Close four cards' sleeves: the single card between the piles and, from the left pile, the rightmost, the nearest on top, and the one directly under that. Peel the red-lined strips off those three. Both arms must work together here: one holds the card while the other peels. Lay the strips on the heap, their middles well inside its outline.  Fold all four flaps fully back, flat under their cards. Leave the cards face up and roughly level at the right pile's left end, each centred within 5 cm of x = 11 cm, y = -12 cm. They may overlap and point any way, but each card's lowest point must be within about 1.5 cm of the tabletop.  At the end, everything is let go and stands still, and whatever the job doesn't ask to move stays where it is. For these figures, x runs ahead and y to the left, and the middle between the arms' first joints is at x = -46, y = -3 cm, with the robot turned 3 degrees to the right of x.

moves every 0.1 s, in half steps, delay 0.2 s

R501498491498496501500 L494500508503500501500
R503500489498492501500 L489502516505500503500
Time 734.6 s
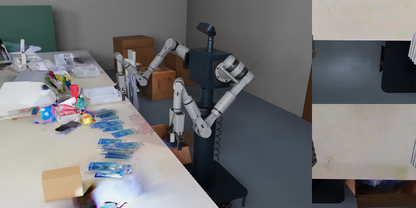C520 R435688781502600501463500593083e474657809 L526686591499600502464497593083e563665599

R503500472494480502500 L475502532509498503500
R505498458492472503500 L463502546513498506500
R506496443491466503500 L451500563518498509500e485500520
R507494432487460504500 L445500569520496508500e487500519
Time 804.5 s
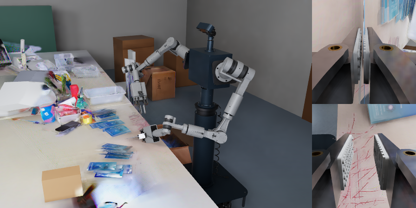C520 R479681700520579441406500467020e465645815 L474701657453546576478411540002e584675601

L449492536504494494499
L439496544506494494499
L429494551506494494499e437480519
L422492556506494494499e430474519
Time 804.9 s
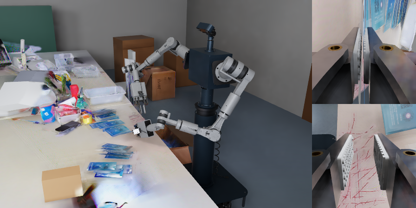C520 R479681700520579441406500467020e465645815 L464697664452545575473411536002e575673605

L423498553506494492499
L427494554506494494499
L434494549506494494499
L452494539505496496499
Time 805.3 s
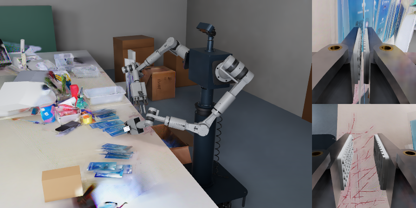C520 R479681700520579441406500467020e465645815 L447697677451544575467411531002e561667611

L464492531e463476504
L479504520e477482493
L490514508
L494516506
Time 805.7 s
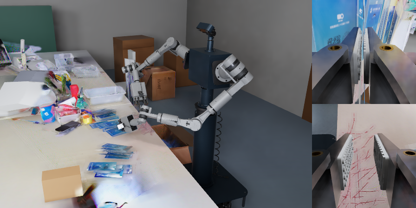C520 R479681700520579441406500467020e465645815 L439697684451543575466411529003e553663615

L495516504
L498508501501498497517
L498500501501498497517e497496491
L498500501501498497515e497496491
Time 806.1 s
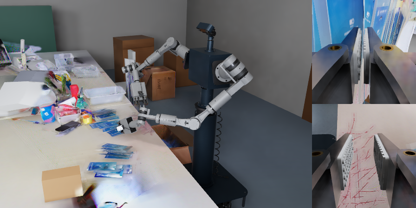C520 R479681700520579441406500467020e465645815 L438701684451544575465411529003e552662615

L499500498501500497505
hold
L497496499
hold
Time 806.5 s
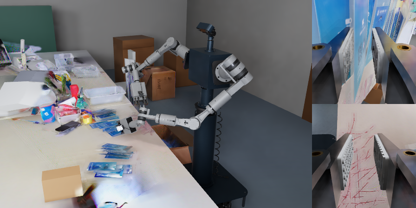C520 R479681700520579441406500467020e465645815 L438701685451544575464411528018e552662614

L499500498497500497500
L499502498494500496500
L501502497489500493500
L503504495484500491500
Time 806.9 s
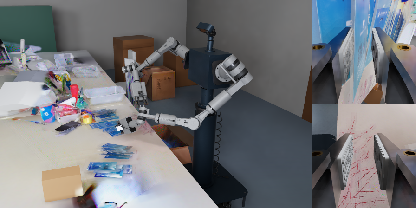C520 R479681700520579441406500467020e465645815 L438701684451545575463412529018e551661614

L502504493480500490500
L505508490478500486500e472468480
L508504487481500487500e475468475
L510504480482502491500
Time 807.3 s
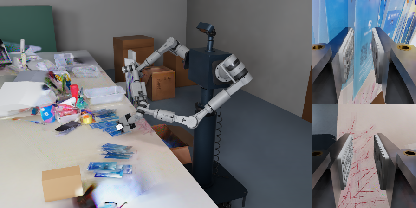C520 R479681700520579441406500467020e465645815 L439702683455557568456419539018e548658612

L515502474489500493500
L517500469492498494500
L520488464
L521476463
